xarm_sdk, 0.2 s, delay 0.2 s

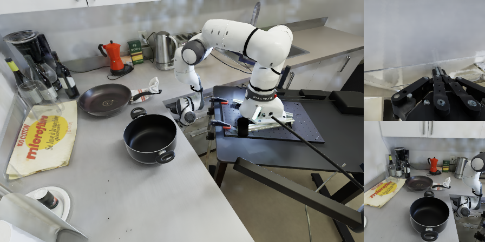R 389 -292 164, 21 -65 -73, -94 -34 4, 0. Camera 303 745 1136, 6 -73 -68, -100 -8 0
arm.set_servo_cartesian([389.2, -291.7, 163.8, 177.2, -43.1, -68.2])
arm.set_gripper_position(3)

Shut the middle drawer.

arm.set_servo_cartesian([376.6, -276.4, 188.4, 176.9, -44.2, -67.9])
